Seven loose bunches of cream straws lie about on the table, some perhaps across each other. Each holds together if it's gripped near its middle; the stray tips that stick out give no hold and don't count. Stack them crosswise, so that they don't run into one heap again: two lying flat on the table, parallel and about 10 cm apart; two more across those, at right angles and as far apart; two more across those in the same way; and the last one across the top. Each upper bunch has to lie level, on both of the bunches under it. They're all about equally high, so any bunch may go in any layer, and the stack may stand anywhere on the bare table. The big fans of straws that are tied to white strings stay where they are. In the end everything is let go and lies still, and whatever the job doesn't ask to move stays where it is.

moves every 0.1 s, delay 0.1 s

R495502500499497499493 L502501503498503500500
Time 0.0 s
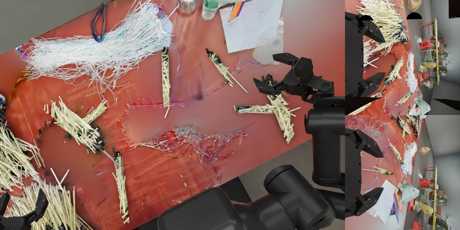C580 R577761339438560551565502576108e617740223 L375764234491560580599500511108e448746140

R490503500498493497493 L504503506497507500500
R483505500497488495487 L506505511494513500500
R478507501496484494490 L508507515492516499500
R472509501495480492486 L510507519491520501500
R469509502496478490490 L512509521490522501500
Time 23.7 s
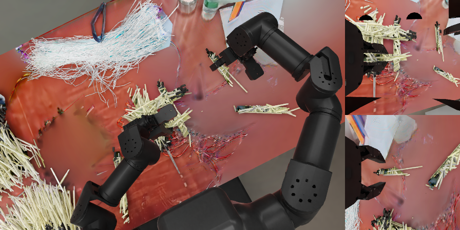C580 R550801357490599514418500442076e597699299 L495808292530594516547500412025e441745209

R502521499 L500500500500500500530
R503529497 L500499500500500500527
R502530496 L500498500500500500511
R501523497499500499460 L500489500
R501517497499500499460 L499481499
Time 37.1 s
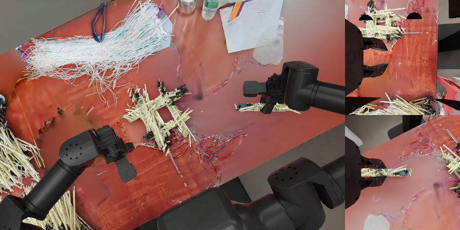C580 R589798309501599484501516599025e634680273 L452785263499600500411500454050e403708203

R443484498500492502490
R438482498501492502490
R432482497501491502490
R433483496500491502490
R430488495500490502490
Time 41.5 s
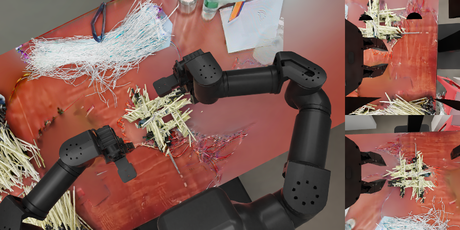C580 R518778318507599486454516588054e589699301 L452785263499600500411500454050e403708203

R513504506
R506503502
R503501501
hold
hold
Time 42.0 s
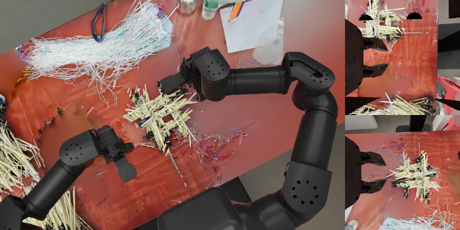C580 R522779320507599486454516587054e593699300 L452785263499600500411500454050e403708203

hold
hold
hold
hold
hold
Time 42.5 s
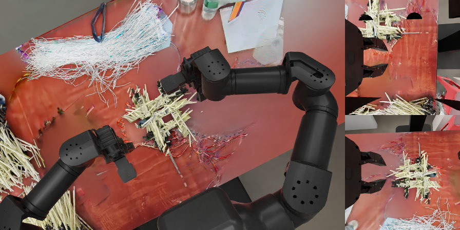C580 R522779320507599486455516588054e593699300 L452785263499600500411500454050e403708203

hold
hold
hold
hold
hold
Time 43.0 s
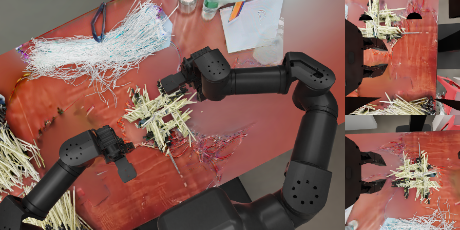C580 R522779320507599486455516588054e593699300 L452785263499600500411500454050e403708203

done
